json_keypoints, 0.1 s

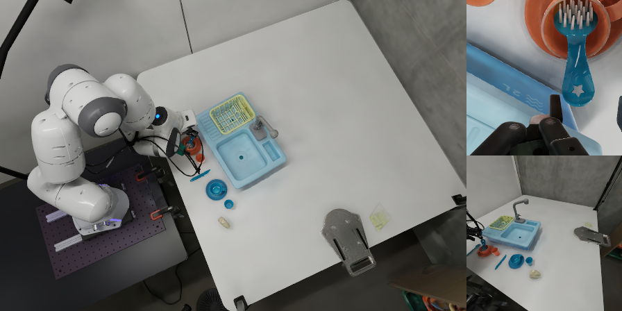R 408 182 114, 24 10 -97, -61 79 -7, 45. Camera 380 -343 1449, 11 25 -96, 91 -42 0
{"arm": {"points": [379.1, 170.5, 229.5, 427.2, 156.6, 115.8, 388.0, 207.7, 111.3]}}

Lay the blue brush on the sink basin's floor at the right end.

{"arm": {"points": [385.2, 171.9, 198.1, 433.2, 157.9, 84.4, 394.5, 209.1, 79.9]}}
